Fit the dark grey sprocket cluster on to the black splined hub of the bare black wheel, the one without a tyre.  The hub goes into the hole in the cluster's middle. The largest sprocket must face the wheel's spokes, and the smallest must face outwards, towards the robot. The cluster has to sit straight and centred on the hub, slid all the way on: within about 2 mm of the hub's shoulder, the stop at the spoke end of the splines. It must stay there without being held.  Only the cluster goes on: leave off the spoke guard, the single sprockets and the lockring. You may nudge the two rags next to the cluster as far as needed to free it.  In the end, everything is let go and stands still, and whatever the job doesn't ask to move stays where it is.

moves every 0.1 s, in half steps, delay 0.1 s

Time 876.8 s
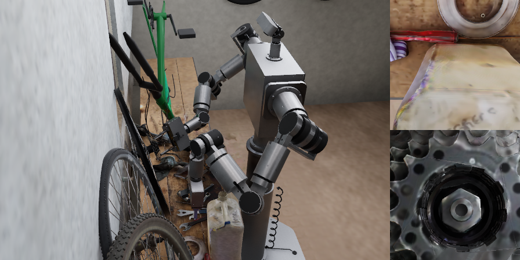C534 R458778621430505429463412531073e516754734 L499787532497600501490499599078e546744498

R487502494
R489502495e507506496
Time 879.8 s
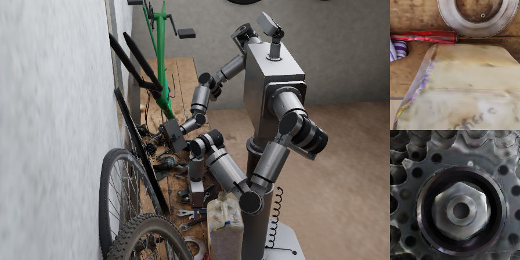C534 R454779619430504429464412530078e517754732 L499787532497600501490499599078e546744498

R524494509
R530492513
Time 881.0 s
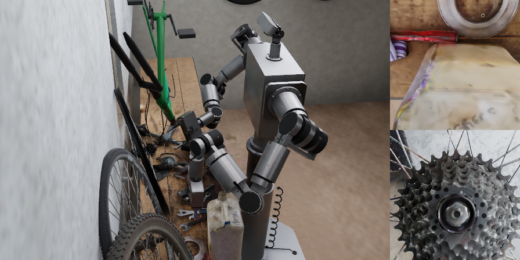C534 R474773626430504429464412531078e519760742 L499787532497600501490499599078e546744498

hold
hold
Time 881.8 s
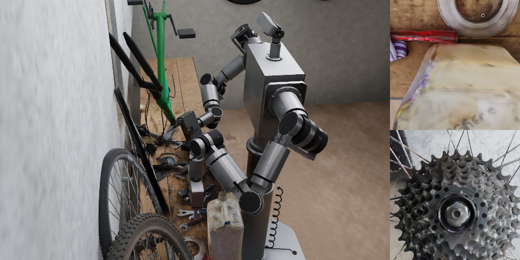C534 R474773626430504429464412531078e519760742 L499787532497600501490499599078e546744498

hold
hold
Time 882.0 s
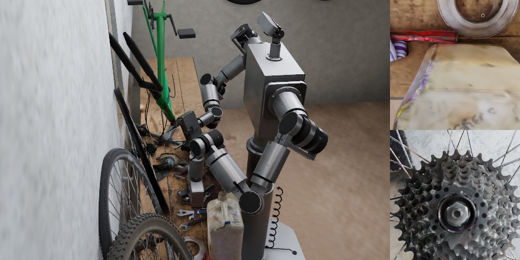C534 R474773626430504429464412531078e519760742 L499787532497600501490499599078e546744498

done
